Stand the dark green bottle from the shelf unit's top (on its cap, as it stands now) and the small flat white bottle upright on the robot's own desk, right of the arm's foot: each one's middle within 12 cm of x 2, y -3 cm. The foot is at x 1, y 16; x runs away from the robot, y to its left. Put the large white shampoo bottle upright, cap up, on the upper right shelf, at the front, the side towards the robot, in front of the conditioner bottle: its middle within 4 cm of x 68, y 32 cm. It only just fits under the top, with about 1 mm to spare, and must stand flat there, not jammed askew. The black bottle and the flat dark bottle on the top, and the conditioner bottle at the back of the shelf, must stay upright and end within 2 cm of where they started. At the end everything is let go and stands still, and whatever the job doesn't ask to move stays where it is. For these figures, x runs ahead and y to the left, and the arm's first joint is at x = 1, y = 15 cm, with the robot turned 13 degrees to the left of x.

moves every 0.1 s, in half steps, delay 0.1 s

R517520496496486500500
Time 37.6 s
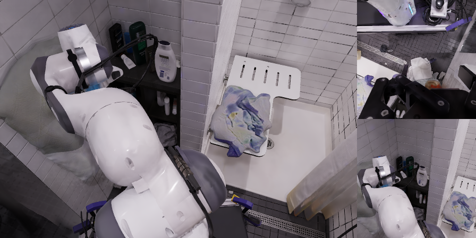C553 R446679371515595474401513493085e493604285

R533540492490474497500
R551560492489464495500
R555562497488460497500
R564566500487456494500
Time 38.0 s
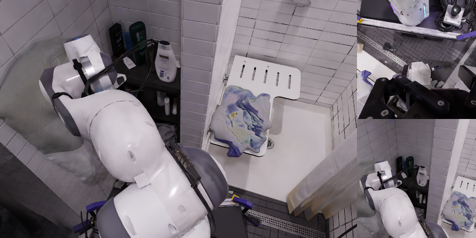C553 R455690369525593471407515467085e495603286

R568570504487452494500
R568572517487452492500
R572570521487452490500
R571568531487452488500
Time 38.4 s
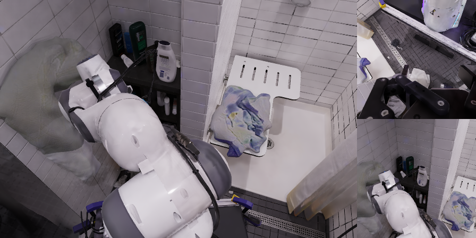C553 R470704371540587473426514434085e495602291

R568568537489452489500
R567568549491452489500
R566566554492452487500
R560564566492450487500
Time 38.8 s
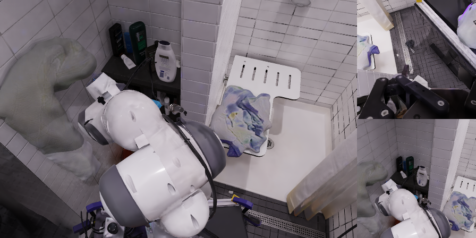C553 R484718380556581485456514411085e493599301

R556564571492450485500
R550562581496452485500
R546564584496452485500
R537562593498452486500
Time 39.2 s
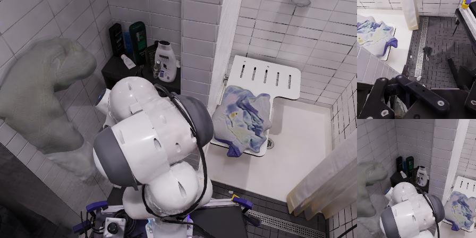C553 R495731396568574504493511401085e489598318

R530560598498452484500
R517558605500452484500
R513560606502452484500
R500558611504452484500
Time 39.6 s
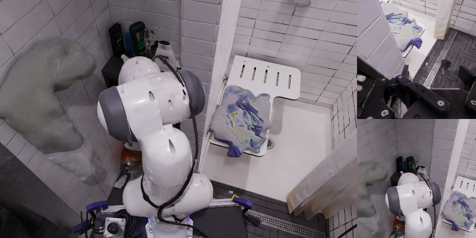C553 R499743417570565528531508405085e486602341

R494558612506452485500
R480556612506450485500
R474554612508450485500
R460554608510452485500
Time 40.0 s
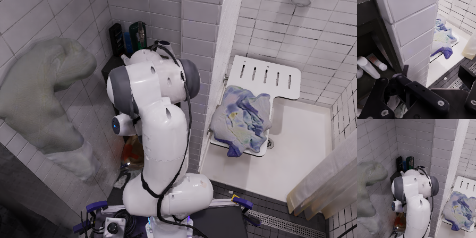C553 R496755440562556555564505423085e485612362

R452554609510452485500
R443554600510452487500
R442550596509454489500
R449540574509462491500
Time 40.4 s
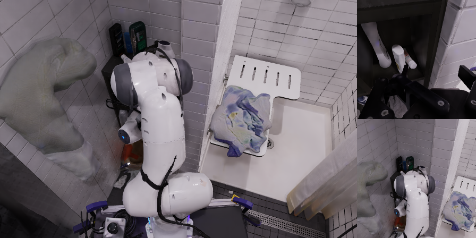C553 R484766461543546578587501451085e482624376

R452532561509468493500
R467520538506480497500
R479514526504488499500
R492506513500494498500
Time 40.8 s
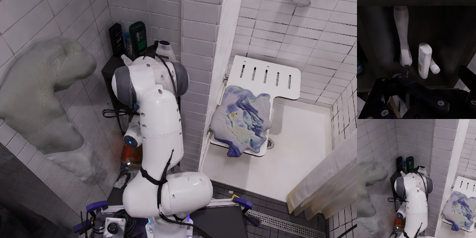C553 R477771470531541586594500466085e480632382

R498502504
hold
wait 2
R506508517500498500491
R514518534500496500491
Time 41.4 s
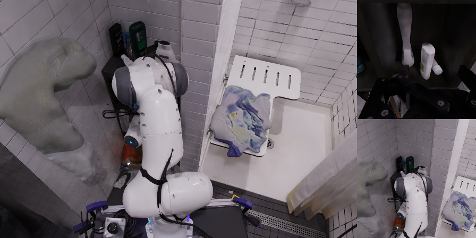C553 R477771471530541586595499467082e481634384

R520530549500496500485
R520534549500496502492
R516530548500498502489
R516528548500498500495
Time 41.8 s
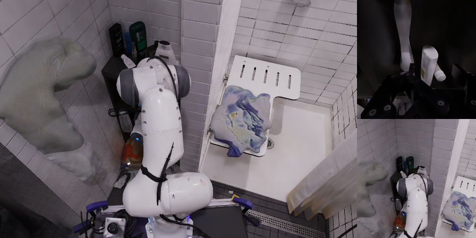C553 R481777481528541587595500470066e482640387

R514524546
R513524540
R508516531
R507514525
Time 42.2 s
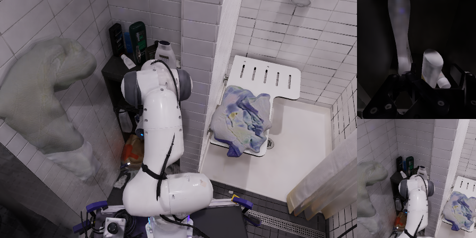C553 R484781489527540587595499470062e483645390

R504510517500500502460
R504508513500500502460e490510503
R501504506500500500460e488504501
R498502502500500500460
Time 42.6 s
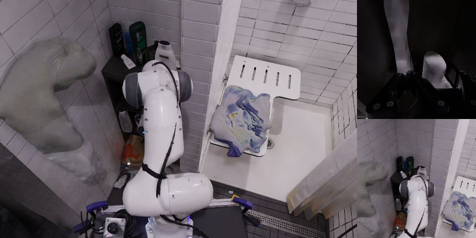C553 R485782492527541587596500471041e483648391

R498502498500500500460
R504502500500500500467
R502502500500500500467
R502502500500500500468
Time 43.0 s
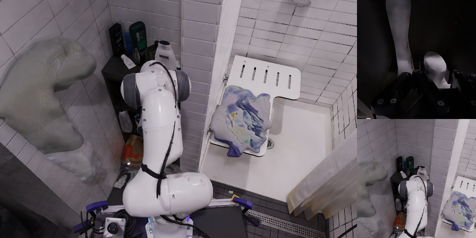C553 R484782492527541587596500471033e482647391

R500494500
R500488500
R500482500
R500482498
R500490498
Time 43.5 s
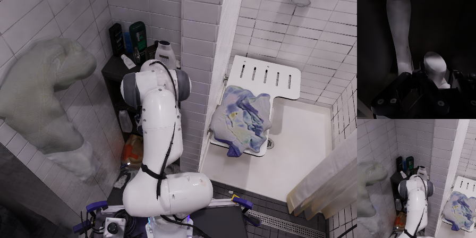C553 R484780492527541587596500471033e482646391

hold
hold
hold
R489496472
R479494443
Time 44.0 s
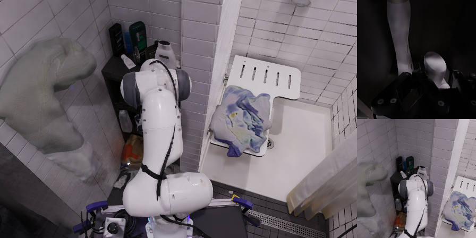C553 R484780490527541587596500471033e482644390

R476488414502504500490
R481484409502506500490
R501482407500516500490
R519478408500524500490
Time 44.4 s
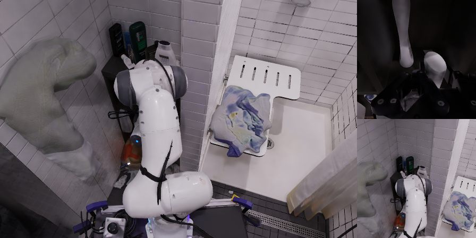C553 R480778472531541585594500465033e479638386

R544472409500534498490
R561470411502540498490
R577468411502548498490
R581466411500552500490
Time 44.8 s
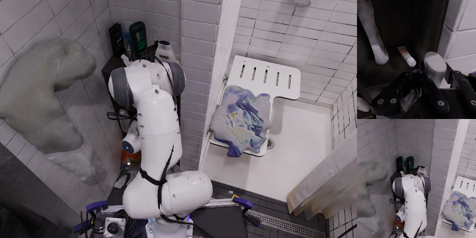C553 R493772453555541573580500439033e478630380

R580464405500552500490
R578460403500550500490
R575462394500552500490
R570460394500552500490
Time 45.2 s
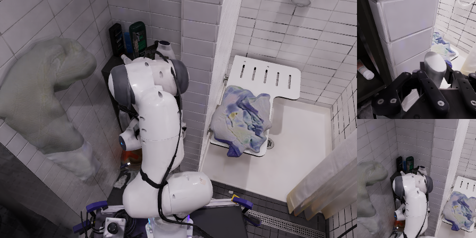C553 R511765431579541546550500413033e481623375

R564458393500552498490
R562458391500552500490
R554458390500552500490
R550456389500550500490
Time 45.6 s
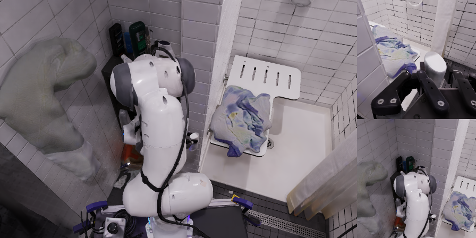C553 R524757408591541512513500401033e485616368

R544456389498550500490
R540456390500552500490
R536458392500552500490
R531460393500550500490
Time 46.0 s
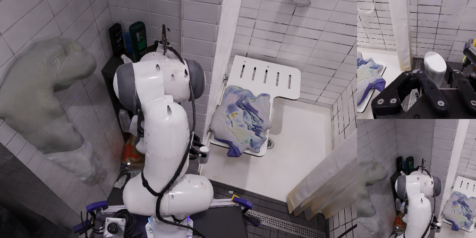C553 R533748384588540476474500403033e490609358

R525460394500550500490
R525460396500552500490
R520464400500552502490
R518466401500552502490
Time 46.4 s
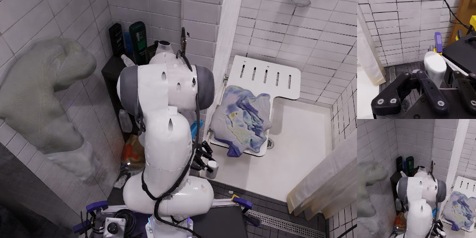C553 R538740362572541444439500421033e494604348

R518468403500550500490
R518470403500550500490
R518478403500552500490
R520482404500552500490
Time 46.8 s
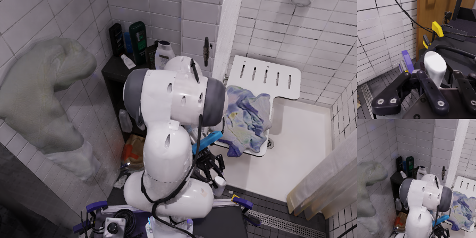C553 R542734341546541421413500450033e499601339

R524490404500550500490
R528496403500548502490
R529512413500542500490
R532526423500536500490
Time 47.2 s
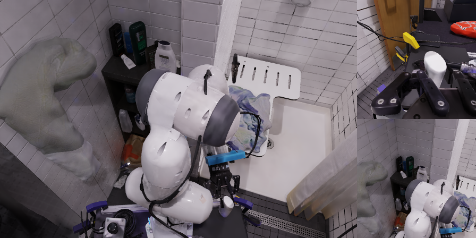C553 R547733320514541410401500485033e506601335

R527544445500524500490
R525550457500516498490
R517550478500506498490
R511546489
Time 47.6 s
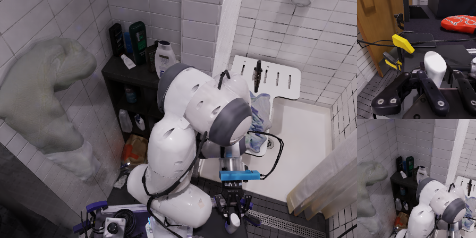C553 R550743310501541409400499499033e514604340

R508532499
R506520499
R504510499
R504506499
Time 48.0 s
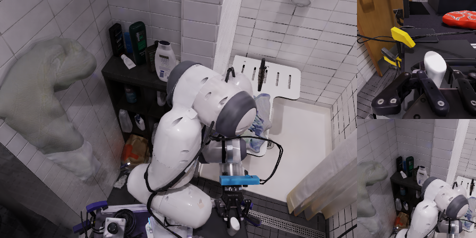C553 R551747310501541409400499498033e517607346

R504504500500500498540
R504504500500500498540
R504504500500500500540
R502500498500500500540
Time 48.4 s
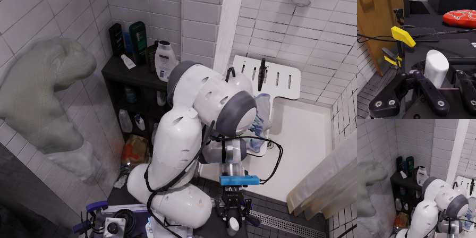C553 R551748310501540409400500498050e517607347

R502500500500500500535
R500498500500500500526
R500498500500500500517
R500498500500500500509
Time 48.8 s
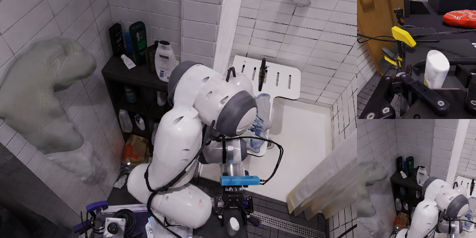C553 R552748310501541409400500498085e517607347

hold
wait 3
R500482520
R499466542
R494448562500492500500
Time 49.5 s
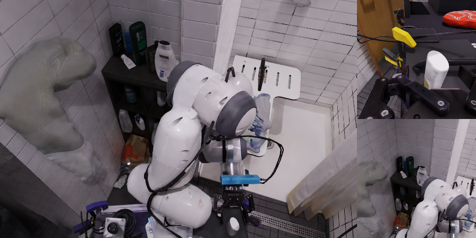C553 R552744314502541409400500498085e515606344

R490446561498486500500
R485444557498476500500
R485444557498468500500
R481446554498456498500
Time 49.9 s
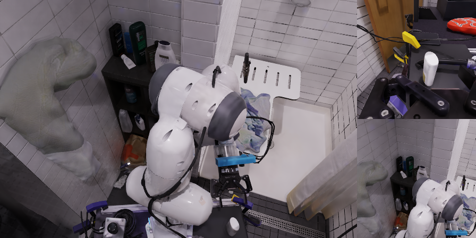C553 R550733327518540410402500481085e506601337

R482448550496450498500
R484452550496448498500
R487452555498448500500
R488452561498448500500
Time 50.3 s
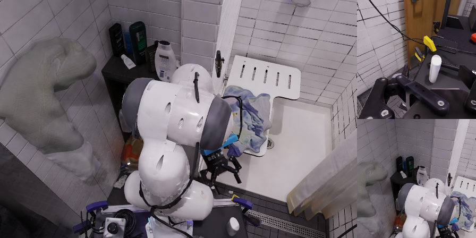C553 R547722339551538423417500445085e497598324

R486452563498448498500
R483456570499448496500
R483458576498446498500
R480458584498448498500
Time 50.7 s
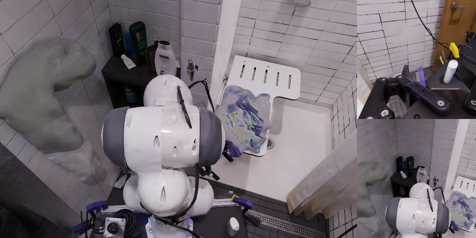C553 R544713354578536449445500416085e493598311

R477458590498448498500
R470460599498448498500
R467462603500448498500
R460462608500448498500
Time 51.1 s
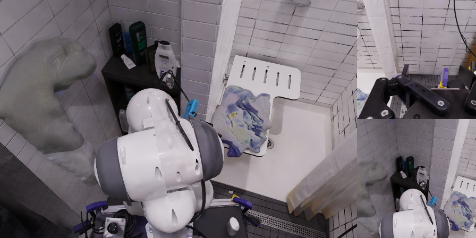C553 R538704375592534483482500402085e492599301

R456462611500448498500
R449464617500448498500
R447464618500450498500
R443466620500452498500
